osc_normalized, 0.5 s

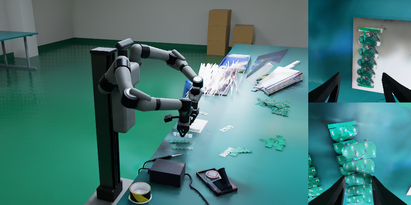R 426 -85 50, -9 17 -98, -15 97 18, 36. L 434 80 51, -5 -15 -99, 1 99 -15, 57. Base. Camera 800 -1645 819, -31 89 -34, 94 33 0

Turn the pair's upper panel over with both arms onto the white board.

[0.018, 0.076, 0.228, 0.429, 0.261, -0.272, 1.00, 0.014, 0.022, 0.162, -0.462, 0.242, 0.235, -0.30, 0.000, 0.000, 0.000]
